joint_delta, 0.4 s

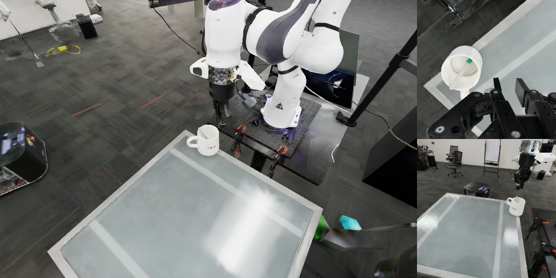R joints -11 -23 -5 -155 0 132 22, 365 -99 232, 0 4 -100, 62 78 3, 27. Camera 756 150 686, -51 -40 -76, -61 79 0

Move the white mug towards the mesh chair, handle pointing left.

R469555480487494581527499
